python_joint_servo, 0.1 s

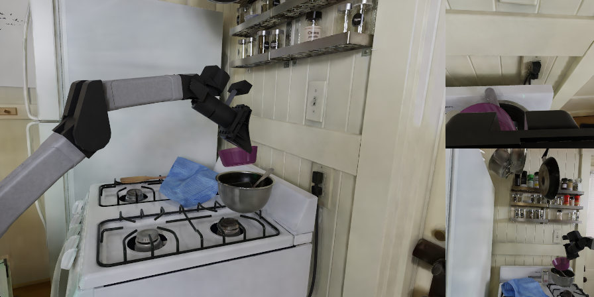R joints 5 139 147 -42 23 9, 625 -9 238, 80 -32 -50, -33 -94 8, 3. Camera 83 -547 380, 63 75 -18, 77 -64 4
arm.servo_j([0.084, 2.419, 2.574, -0.730, 0.403, 0.152])
arm.gripper.move(0.003)

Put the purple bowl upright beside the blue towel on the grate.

arm.servo_j([0.084, 2.419, 2.574, -0.730, 0.403, 0.155])
arm.gripper.move(0.000)
